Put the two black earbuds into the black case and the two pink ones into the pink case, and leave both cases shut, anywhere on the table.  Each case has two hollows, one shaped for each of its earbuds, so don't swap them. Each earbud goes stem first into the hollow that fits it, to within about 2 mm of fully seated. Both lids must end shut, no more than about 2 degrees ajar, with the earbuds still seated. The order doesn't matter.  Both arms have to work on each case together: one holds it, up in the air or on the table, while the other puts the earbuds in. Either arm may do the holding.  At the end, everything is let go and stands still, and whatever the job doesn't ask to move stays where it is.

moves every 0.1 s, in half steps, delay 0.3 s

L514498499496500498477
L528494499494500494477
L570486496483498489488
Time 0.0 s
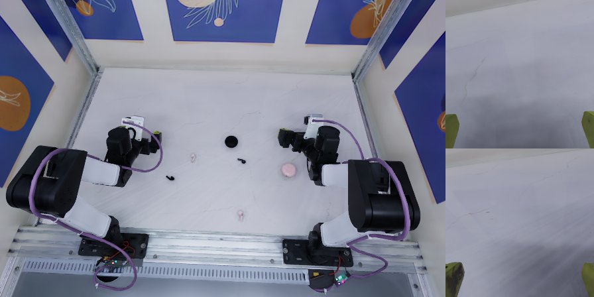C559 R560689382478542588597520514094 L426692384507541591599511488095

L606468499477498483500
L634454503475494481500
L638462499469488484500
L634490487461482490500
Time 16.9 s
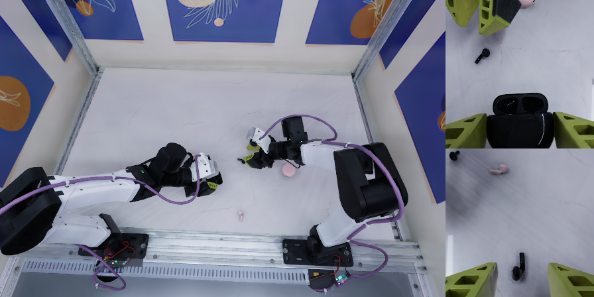C559 R516695360421557522528500596040 L492689335577559525526507404050

R498512496
R494522494
R492534492498498500500
R488540493498496498500
R490530497
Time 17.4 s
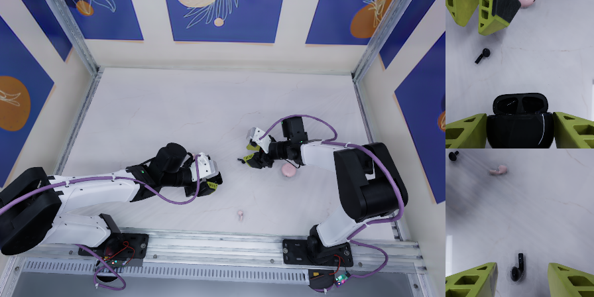C559 R516695360421557523528500596040 L492689335577559525526507404050

R490522499
R488520497
R490522495
R490524493
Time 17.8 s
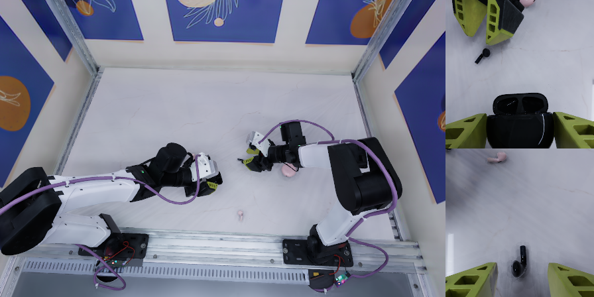C559 R517700359421558522528502596041 L492689335577559525526507404050

R490522495
R488522495
R490522495
R490518495
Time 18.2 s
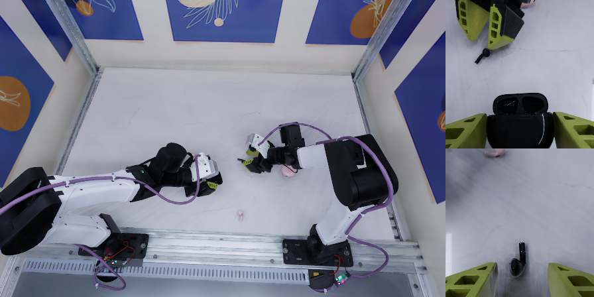C559 R517703359421558523528501596041 L492689335577559525526507404050

R490510495
R490506495
R490504493
R489506491
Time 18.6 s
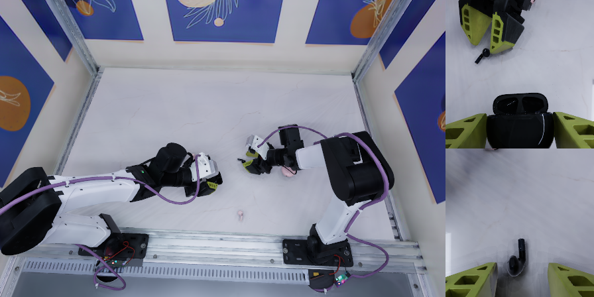C559 R517706360421558523528501596041 L492689335577559525526507404050

R489506491
R492506492
R496504496
hold
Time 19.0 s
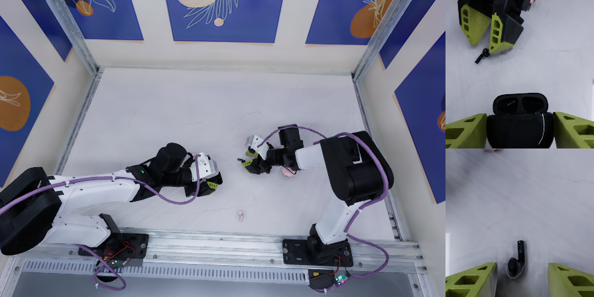C559 R516706360421557523528500596041 L492689335577559525526507404050

hold
hold
R500500498500498500495 L500500500500500498506
R500500500500500500495
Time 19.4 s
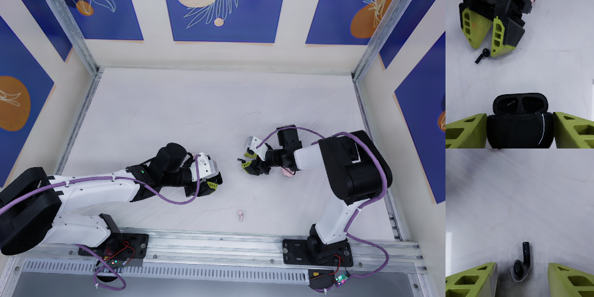C559 R515706359421557522527501596041 L492689335577559525526507404050

R500500500500500500492
R500500500500500500492
R500500500500500500492
R500500500500500500492
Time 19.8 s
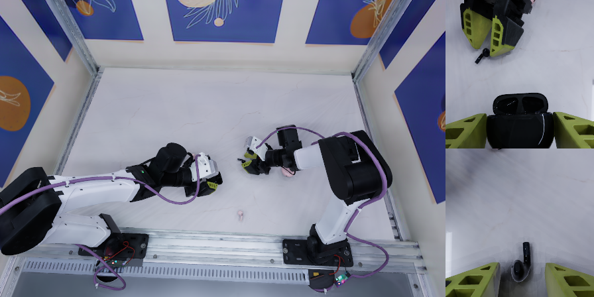C559 R515706359421557522527501596036 L492689335577559525526507404050

R500500500500500500492
R500500500500500500492
R500500500500500500492 L500504498
R500500500500500500492 L500504496
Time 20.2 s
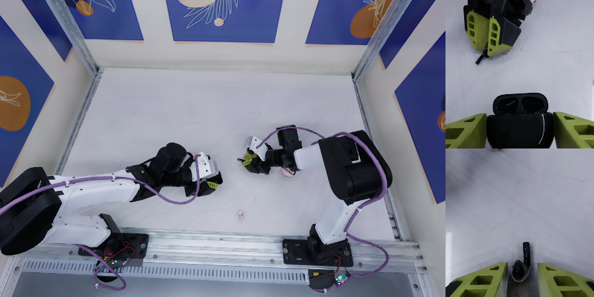C559 R515706359421557522527501596023 L492688335577558526526507404050

R500500500500500500493 L498506496
R500500500500500500494 L498506496
R500500500500500500495 L498506496
R500500500500500500495 L498506496
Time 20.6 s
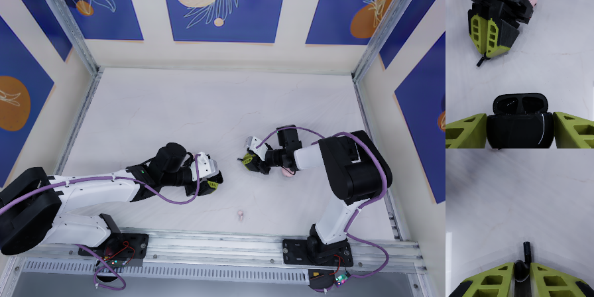C559 R515706359421557522527501596013 L492688335577558526526508404050

R500492500500500500506 L498506496
R500482500 L498506496
R500452502504498496500 L510502501498506498500
R502420506508498492500 L520496509500508492500
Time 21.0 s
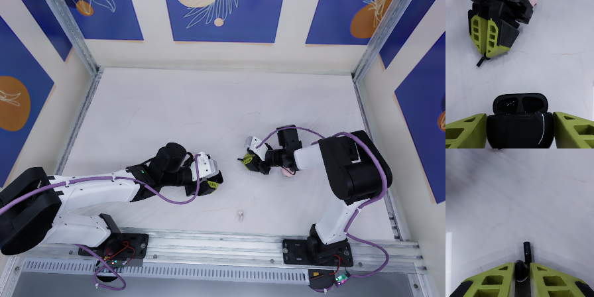C559 R515706359421557522527501596012 L492688335578558526526508404050

R509374518521496477500 L555480525501520478500
R514340529534492464500 L584460546504528464500
R527330527543490448500 L615434562509538449500
R541342514543488432500 L634410567515544437500
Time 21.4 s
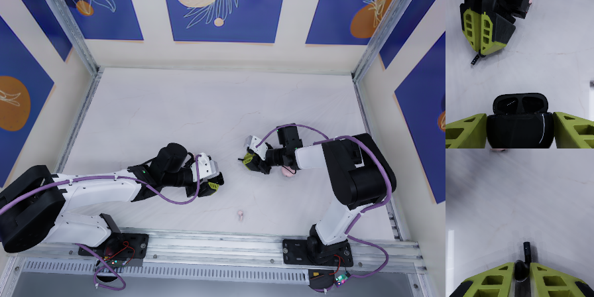C559 R516702359423560521526500596013 L493689334579557522524505403050

R562368495540486420500 L638398565518548431500
R575382484540486412500 L631400559516548431500
R593400469537484406500 L621404554515546435500
R602406463539482402500 L611410548513546437500
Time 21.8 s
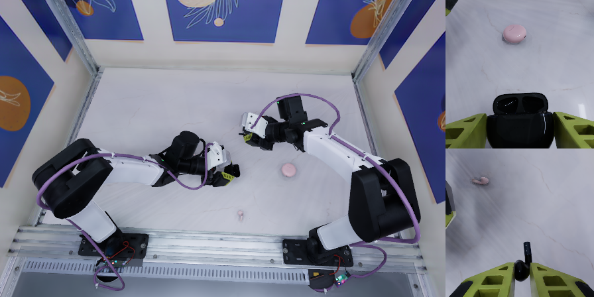C559 R516674367434567535518469593013 L509687343591542508509500400050

R612418454537480402500 L596418543511542445500
R620428450537480402500 L584430538508538452500
R619442446533480408500 L566442531506532460500
R617448446532482412500 L555454525504526466500
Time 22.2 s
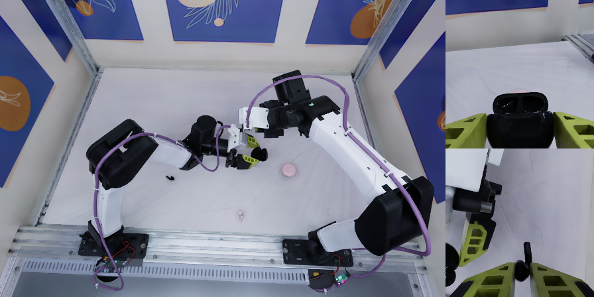C559 R524658367461580546491447584012 L529678352599512488488505401050

R608460450526484423500 L543468518501520474500
R602476451522488429500 L537476516499516480500
R588500455515492439500 L529482515497512486500
R574512462511494449500 L525488517497508490500
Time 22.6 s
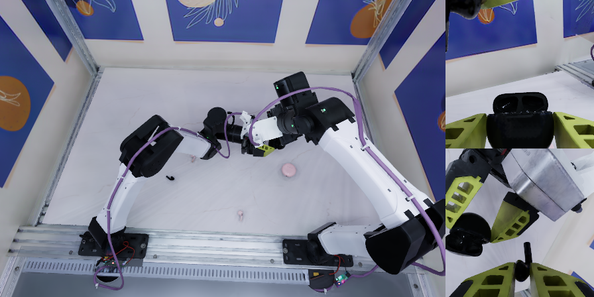C559 R536650360488582557459444572012 L540670358596491472474513404050

R551518477508498464500 L519498513496504494500
R532520490509500476500 L515504513
R516510501509502486500 L513510511494498500500
R510500507512502493500 L513510511494498500500
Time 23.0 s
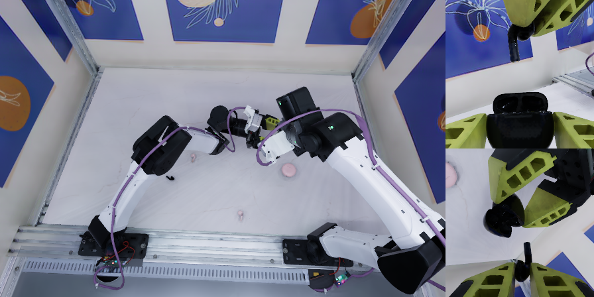C559 R546652355505579561440453565012 L544666359592484465468517407050

R509484510514502497500 L513512513494496500500
R510482507512504497500 L513512513494496502500
R510480505512504497500 L511512511494496502500
R512482503510504497500 L509508510494496502500
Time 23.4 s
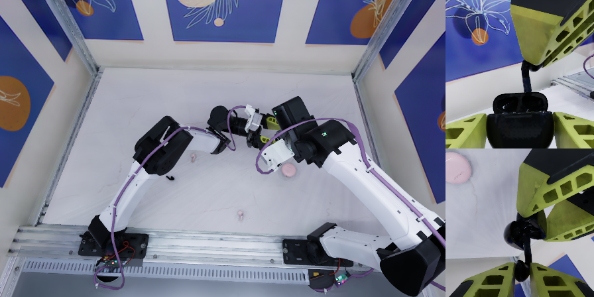C559 R547657353510579560436459565012 L544665359591483463466518408050

R512482503510504497500 L509504510496496502500
R512482503510504497500 L506504508496496502500
R510484501508502498500 L504504506
R508486500508502500500 L504504502
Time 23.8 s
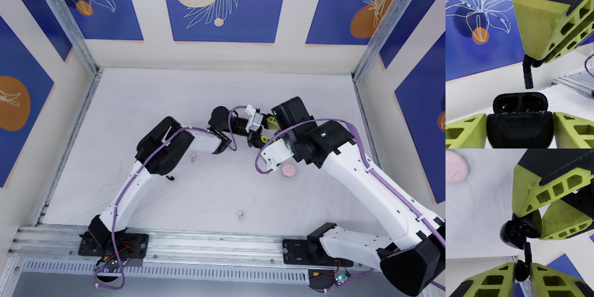C559 R547657354510578561436458564012 L545666360591483463466518408050

R506492500
R502496500
hold
hold
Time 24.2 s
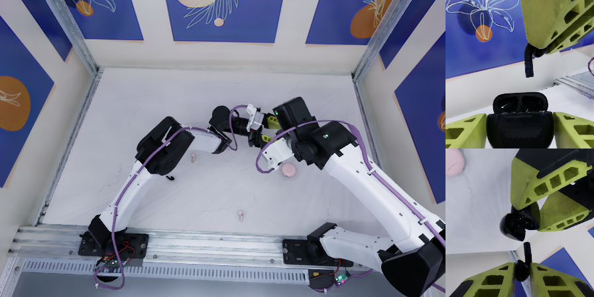C559 R548655354511576564436456564012 L545667361592483465468515407050

hold
R496510502
R496518506
R494524506500498500500
R494522508
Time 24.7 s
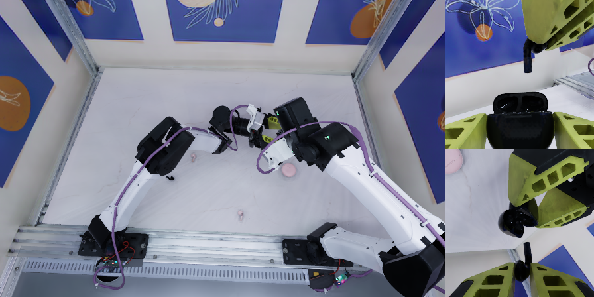C559 R548655354512575565437455563012 L545667361592483465468515406050

R493518510
R493514510
R490514509
R490518509
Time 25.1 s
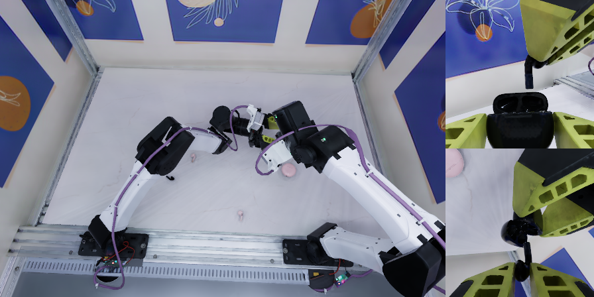C559 R548658355512575565436456563012 L545667361592483465468515407050

R492516506
R494514506
R494512504
R496512504
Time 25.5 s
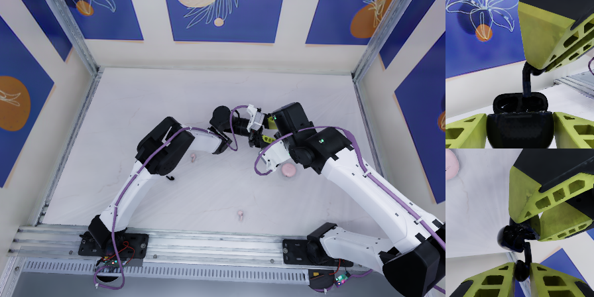C559 R547659356511574566436454562012 L545667361592483465468515407050

R496514502
R496514502
R498512502
R498506500
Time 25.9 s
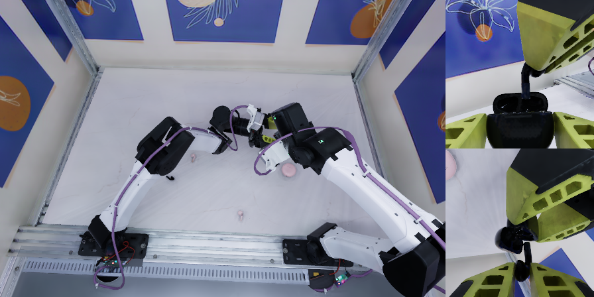C559 R547659356510574566436454562012 L545667361592483465468515407050

hold
hold
hold
R500502500502498502500
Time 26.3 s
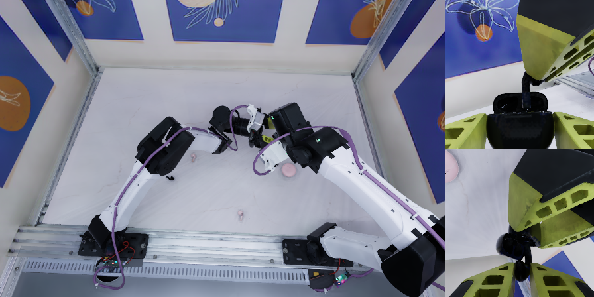C559 R547661356511575565436455562012 L545667361592483465468515407050

R498502500504496502500
R498502500504496502500
R496496502504496504500
R496492502506496504500
R494492502504496504500
R496494502
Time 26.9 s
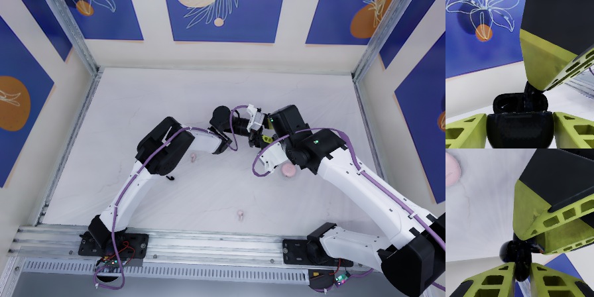C559 R546663356511575565435456562012 L545667361592483465468515407050

R496492502
R496492500
R496492500
R498494498
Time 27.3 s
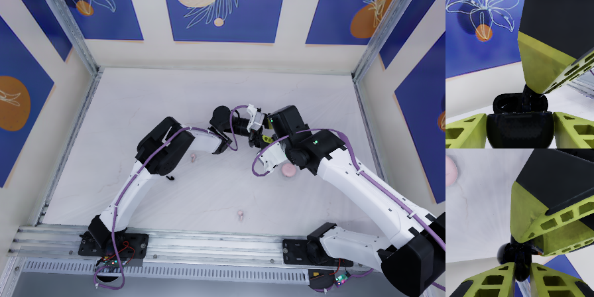C559 R546663357511575566436455562012 L545667361592483465468515407050

R498494498
R498494498
R498494498
R498494498
R500496500
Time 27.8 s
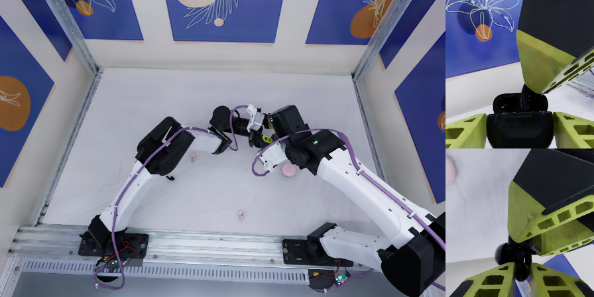C559 R546663357510574566435454561012 L545667361592483465468515407050

hold
hold
hold
hold
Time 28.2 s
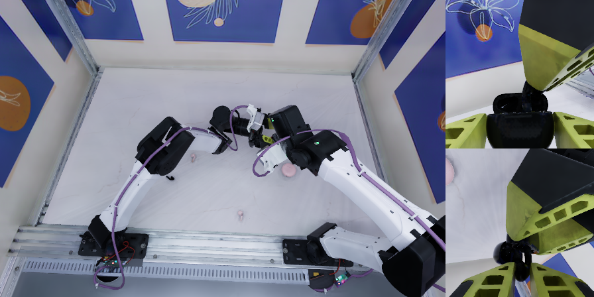C559 R545662357509574567435454560012 L545667361592483465468515407050

R500502502502502498500
R498506502504504498500
R498510504
R496512504
R498508506
R496510506
